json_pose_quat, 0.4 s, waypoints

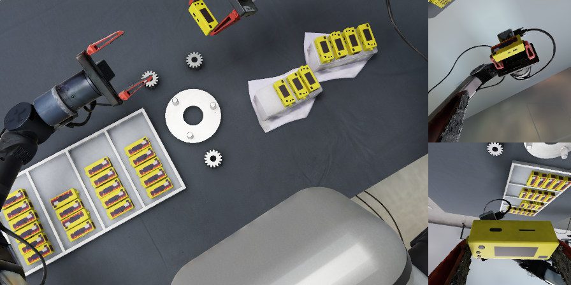R 519 -168 281, 7 72 -69, -99 -2 -13, 60. L 528 -19 262, -4 -99 12, 85 3 52, 86. Camera 217 8 919, 15 -10 -98, -55 -84 0
{"right": {"position": [0.519, -0.168, 0.281], "rotation": [0.315, -0.673, 0.626, 0.238], "gripper": 0.060}, "left": {"position": [0.528, -0.019, 0.262], "rotation": [0.647, 0.584, 0.311, -0.378], "gripper": 0.086}}

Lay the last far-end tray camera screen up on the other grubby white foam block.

{"right": {"position": [0.518, -0.169, 0.281], "rotation": [0.314, -0.675, 0.624, 0.237], "gripper": 0.047}, "left": {"position": [0.530, -0.018, 0.264], "rotation": [0.648, 0.583, 0.317, -0.375]}}
